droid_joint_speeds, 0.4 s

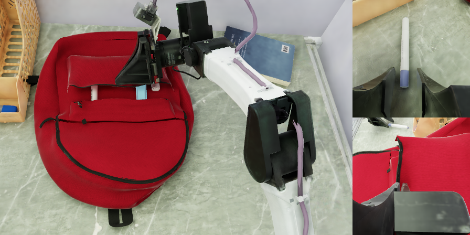R joints 18 144 120 -17 -78 -15, 470 23 135, -16 98 -14, 91 9 -40, 4. L joints 45 101 31 7 70 59, 296 391 25, 79 -54 -29, -55 -83 4, 30. Camera 5 -4 760, 50 -12 -86, -5 -99 12

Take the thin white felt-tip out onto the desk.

[0.00, 0.00, 0.00, 0.00, 0.00, 0.00, 1.00, 0.00, -0.35, 0.12, -0.45, 0.00, -0.03, 0.64]
